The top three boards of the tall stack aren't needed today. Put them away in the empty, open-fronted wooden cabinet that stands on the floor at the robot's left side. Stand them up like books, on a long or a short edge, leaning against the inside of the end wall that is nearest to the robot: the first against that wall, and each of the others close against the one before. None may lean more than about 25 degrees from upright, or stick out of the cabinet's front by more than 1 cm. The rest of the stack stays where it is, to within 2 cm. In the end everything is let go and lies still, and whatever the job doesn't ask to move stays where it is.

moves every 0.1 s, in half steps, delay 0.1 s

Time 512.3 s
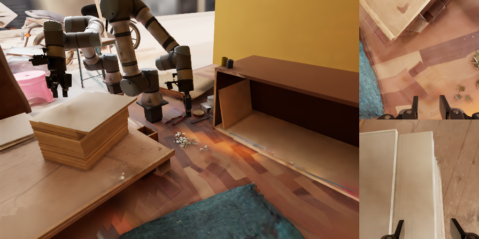C529 R361593476502592460408517535061 L504623480499591458498542591031

L349424439442576546500
L352426441440576548500
R501504501 L355430444439574546500
R501504501 L356434449439574546500
R501504501 L363440453442570546500
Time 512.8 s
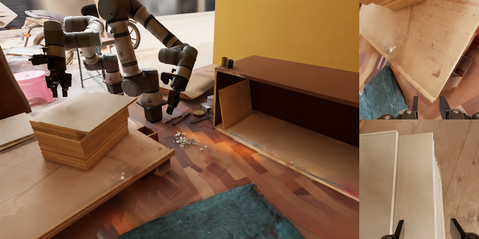C529 R361593476502592460408517535061 L481613471456570443518569570031

L367442458443568545500
L374448462446566542500
L381452466448564541500
L388458471451560538500
L395462475455558537500
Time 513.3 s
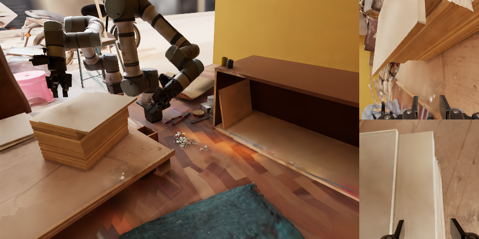C529 R361593476502592460408517535061 L461605465424540450520589541031

L404466480458554534500
L413470483459552533500
L423476485462548530500
L431480488464546529500
L439484491468542527500
